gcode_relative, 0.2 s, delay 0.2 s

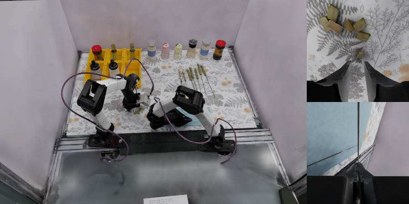R 139 -155 46, 53 -73 -43, 27 -34 90, 1. L 207 191 41, 0 -24 -97, -99 11 -3, 22. Camera -593 17 1155, 61 3 -79, 4 -100 0

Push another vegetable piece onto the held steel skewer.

T1 G91 G1 X0.0 Y0.0 Z0.0 A0.0 B0.0 C0.0 S0.0
T2 G91 G1 X-0.1 Y-0.6 Z-0.8 A0.0 B0.2 C-0.2 S22.7
